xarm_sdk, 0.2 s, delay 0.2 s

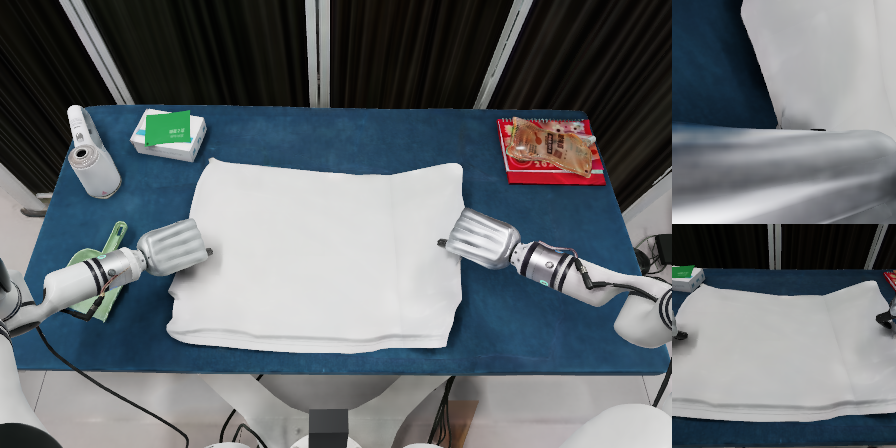R 401 -240 57, 8 9 -99, 36 93 11, 9, tips -18 98 106, -36 111 135, -42 82 97, -58 80 90, -63 82 58. L 401 280 11, 24 9 -97, 33 -94 -1, 8, tips 5 96 112, 22 106 139, 29 82 92, 42 78 76, 60 72 74. Camera 21 -2 842, 48 -1 -88, 1 -100 1
right.set_servo_cartesian([401.2, -240.5, 57.4, 173.4, 2.5, 158.6])
right.set_gripper_position(74)
right.move_thumb(-18.4, 97.9, 106.2)
right.move_index(-36.5, 111.3, 134.9)
right.move_middle(-41.6, 81.7, 97.1)
right.move_ring(-58.4, 80.3, 89.5)
right.move_little(-62.8, 81.8, 57.7)
left.set_servo_cartesian([400.6, 280.5, 11.0, -179.7, -15.1, 19.5])
left.set_gripper_position(73)
left.move_thumb(5.1, 95.8, 111.6)
left.move_index(22.2, 106.2, 139.1)
left.move_middle(28.9, 81.6, 92.1)
left.move_ring(41.6, 77.6, 76.0)
left.move_little(60.0, 71.9, 74.3)

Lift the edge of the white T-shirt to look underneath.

right.set_servo_cartesian([402.4, -244.1, 30.5, 173.5, 0.6, 158.3])
right.set_gripper_position(0)
right.move_thumb(-18.4, 97.9, 106.3)
left.set_servo_cartesian([400.9, 280.7, 10.9, -179.7, -15.0, 19.6])
left.set_gripper_position(0)
left.move_thumb(5.3, 95.5, 112.4)
left.move_index(22.2, 106.3, 139.2)
